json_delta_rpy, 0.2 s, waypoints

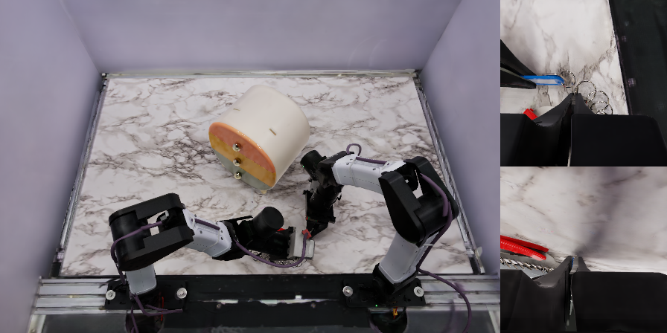R 159 -127 13, -26 23 -94, -17 -97 -20, 4. L 100 -96 25, -7 -86 -50, -98 15 -12, 3. Camera -164 38 965, 49 0 -87, -1 -100 0

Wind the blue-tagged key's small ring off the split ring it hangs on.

{"right": {"position": {"x": 0.6, "y": 0.5, "z": 0.1}, "rotation": {"roll": 0.6, "pitch": 0.0, "yaw": 0.0}, "grip": 0.00}, "left": {"position": {"x": -0.6, "y": -0.1, "z": 0.0}, "rotation": {"roll": 0.6, "pitch": 0.3, "yaw": -0.5}, "grip": 0.00}}
